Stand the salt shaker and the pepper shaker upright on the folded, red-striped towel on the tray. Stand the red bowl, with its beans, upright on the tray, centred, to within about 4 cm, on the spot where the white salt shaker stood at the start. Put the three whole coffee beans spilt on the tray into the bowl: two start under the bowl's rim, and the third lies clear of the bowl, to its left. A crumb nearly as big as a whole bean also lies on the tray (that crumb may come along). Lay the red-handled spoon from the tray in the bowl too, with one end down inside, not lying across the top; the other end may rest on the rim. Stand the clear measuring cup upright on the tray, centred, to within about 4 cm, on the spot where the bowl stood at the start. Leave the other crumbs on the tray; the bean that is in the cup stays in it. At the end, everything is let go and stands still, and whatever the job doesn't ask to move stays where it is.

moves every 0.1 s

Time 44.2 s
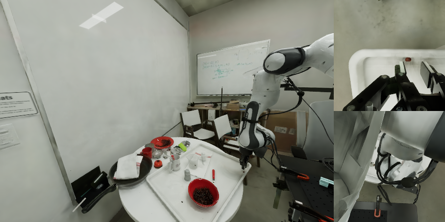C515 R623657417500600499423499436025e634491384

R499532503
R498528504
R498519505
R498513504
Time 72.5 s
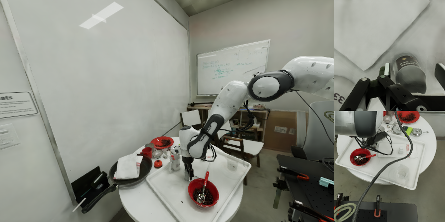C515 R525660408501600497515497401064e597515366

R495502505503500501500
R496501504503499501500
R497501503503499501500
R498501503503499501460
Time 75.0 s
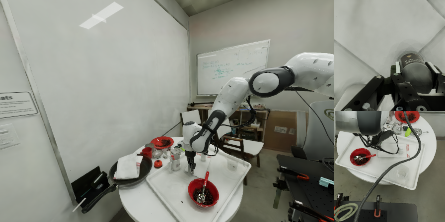C515 R533655420501600501513501401036e601511369

R551486547
R535497531499497500490
R518505515499497501490
R503508502499496501490
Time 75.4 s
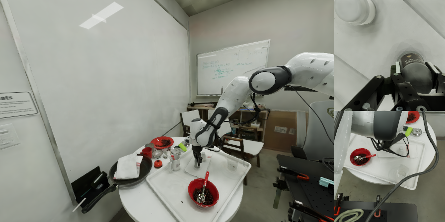C515 R546655431501600500512500401036e607510375

R494510496500496501490
R491507496500497501490
R491503499500497501490
R492499502
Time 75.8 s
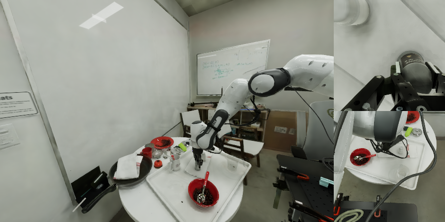C515 R546659429501600500514500401036e607512375

R492497504
R492497504500498501524
R492497504500498501524
R493498503500498500524
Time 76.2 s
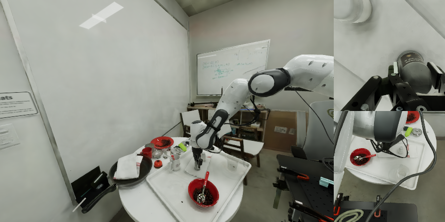C515 R545658430500600500514500401046e607512375

R495499501500498500518
R498500500499499500510
hold
hold
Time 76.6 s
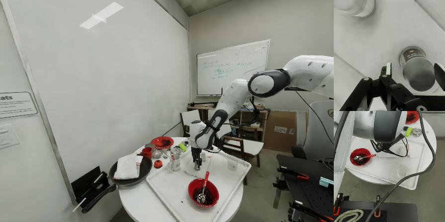C515 R544658430500600501516501401060e606512375

R502499499
R502499499
hold
hold
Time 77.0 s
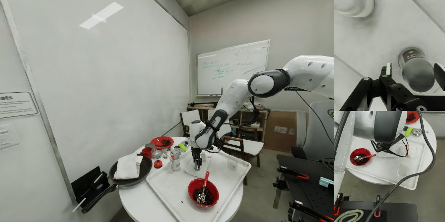C515 R544658430500600500515500401060e606512375

hold
hold
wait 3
R500488499
R500477499
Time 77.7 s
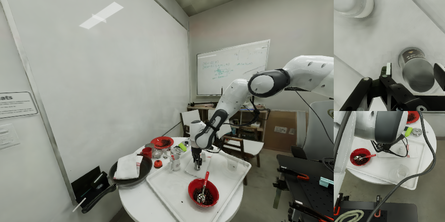C515 R544658430500600500515500401060e607511376

R502455498
R506435496
R514418491500500499513
R521409485499500499513
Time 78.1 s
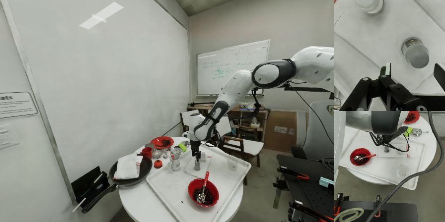C515 R543643432499600501516501401066e609501374

R526411480499500498522
R529418477499500499514
R526438478499500499511
R523455479
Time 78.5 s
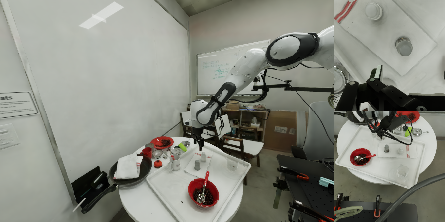C515 R546622430500600501516501401084e615484369

R518475483
R514488487
R510495490
R508497492
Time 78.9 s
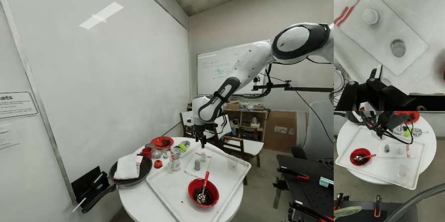C515 R549616427501600500517500401084e618479366

R506497494
R505496495
R504495496
R502496498
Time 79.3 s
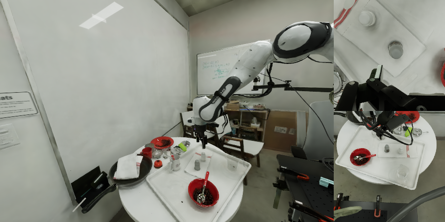C515 R550616426501600499516499401084e618478366

R501497499
hold
hold
R498502501
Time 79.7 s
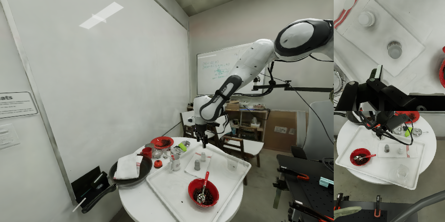C515 R551615426501600500516499401084e619477365

R498502502
R499502502
R499502502
R499502501
R499502501
R499502501
R499502501
R499502501
R499502501
R499502501
R499502501
hold
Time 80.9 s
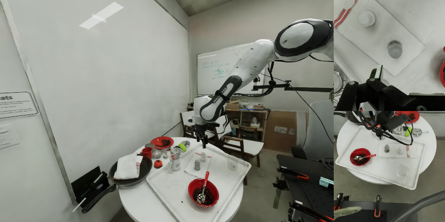C515 R551615426500600500516500401084e619477365

hold
hold
hold
R499499502
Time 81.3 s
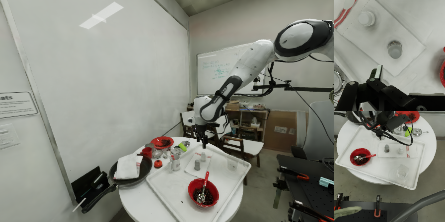C515 R551616426500600500516500401084e618477365

hold
hold
hold
hold
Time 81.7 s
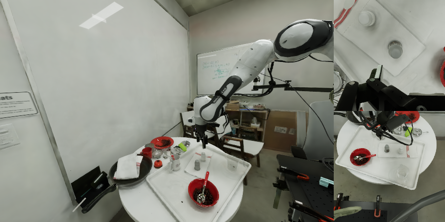C515 R551615426500600500516500401084e618477365

done
